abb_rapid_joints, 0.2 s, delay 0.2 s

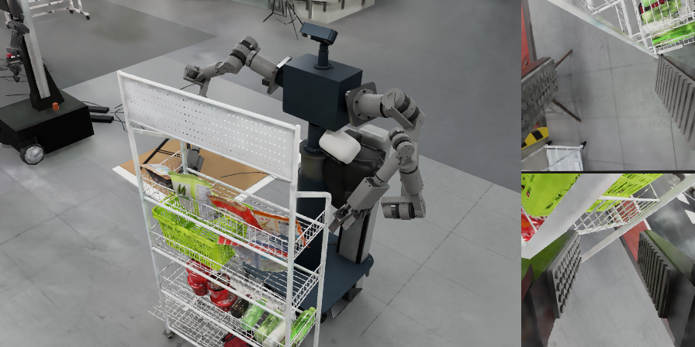R joints -117 51 67 -93 29 -24 -34, 387 -418 -133, 79 48 -39, 60 -44 67, 38. L joints 39 64 -108 -105 -63 127 61, 469 460 199, 33 -36 -87, -91 11 -40, 63. Camera 1488 1054 1192, -61 -55 -56, -67 74 0
T_ROB_R: MoveAbsJ [-116.8,51.3,67.2,-93.2,29.5,-24.3,-33.9], vmax, fine, tool0;
T_ROB_R: g_MoveTo 37.9;
T_ROB_L: MoveAbsJ [39.3,64.5,-108.5,-104.8,-62.9,127.5,60.6], vmax, fine, tool0;
T_ROB_L: g_MoveTo 62.5;

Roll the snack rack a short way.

T_ROB_R: MoveAbsJ [-116.4,46.6,63.4,-99.5,18.0,-29.6,-39.6], vmax, fine, tool0;
T_ROB_R: g_MoveTo 40.4;
T_ROB_L: MoveAbsJ [30.0,61.8,-106.6,-103.5,-78.9,134.6,77.5], vmax, fine, tool0;
T_ROB_L: g_MoveTo 65.0;
